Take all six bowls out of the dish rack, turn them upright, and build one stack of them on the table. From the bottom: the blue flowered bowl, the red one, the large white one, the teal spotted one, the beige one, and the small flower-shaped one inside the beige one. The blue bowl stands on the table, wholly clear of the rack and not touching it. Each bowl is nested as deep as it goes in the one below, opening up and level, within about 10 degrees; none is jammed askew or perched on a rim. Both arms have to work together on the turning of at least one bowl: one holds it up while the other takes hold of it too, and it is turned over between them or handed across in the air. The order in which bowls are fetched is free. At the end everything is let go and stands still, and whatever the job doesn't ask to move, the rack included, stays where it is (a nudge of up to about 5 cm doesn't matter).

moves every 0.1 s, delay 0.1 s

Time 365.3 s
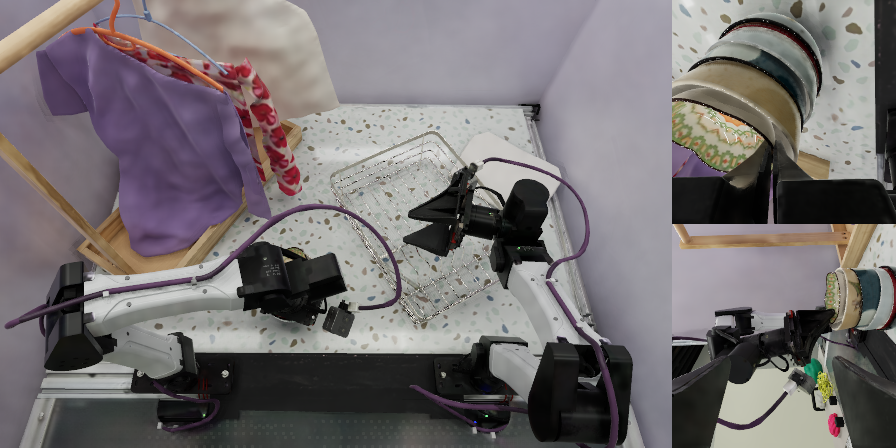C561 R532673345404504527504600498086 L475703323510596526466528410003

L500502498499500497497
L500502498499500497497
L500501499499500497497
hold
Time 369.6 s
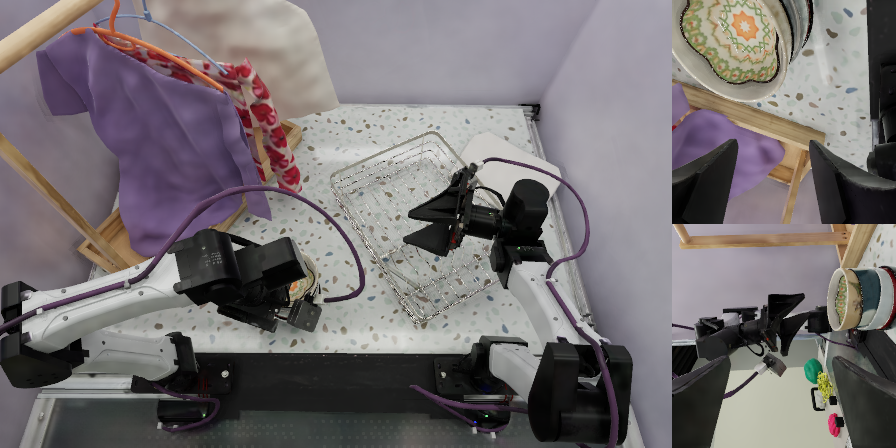C561 R532673345404504527504600498086 L462690321512596526467529410060

hold
hold
hold
hold
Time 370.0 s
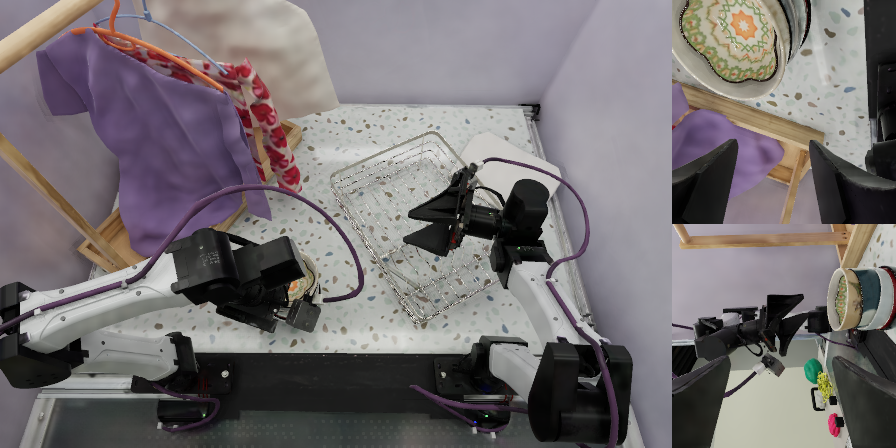C561 R532673345404504527504600498086 L461690321512596525467528410060

hold
hold
hold
hold
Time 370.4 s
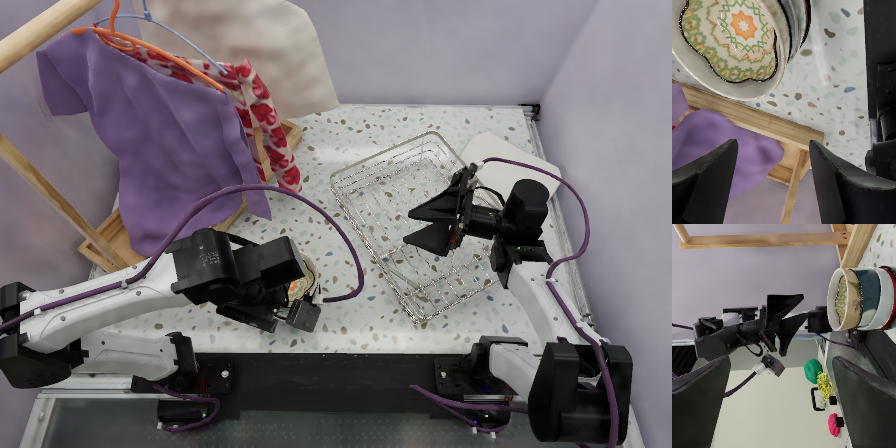C561 R532673345404504527504600498086 L461690321512596525467528410060

hold
hold
hold
hold
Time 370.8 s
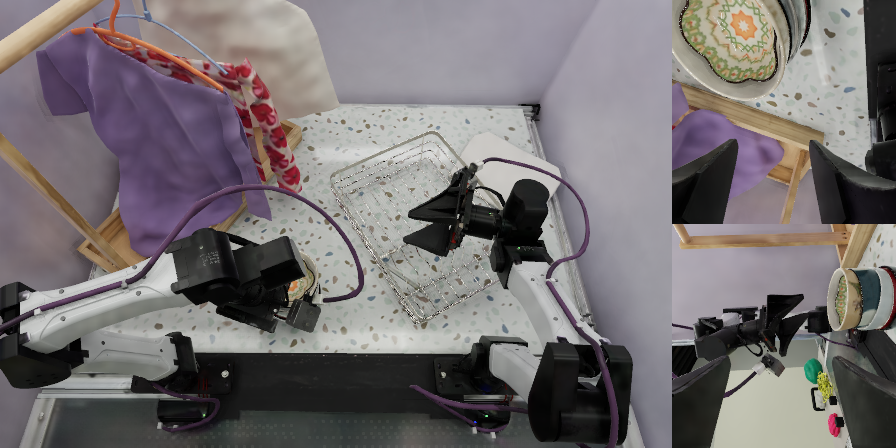C561 R532673345404504527504600498086 L461690321512596525467528410060

hold
hold
hold
hold
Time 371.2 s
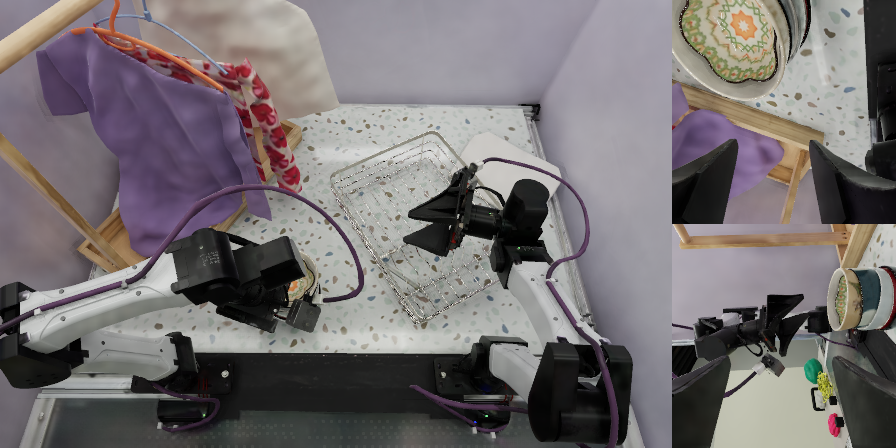C561 R532673345404504527504600498086 L461690321512596525467528410060

done
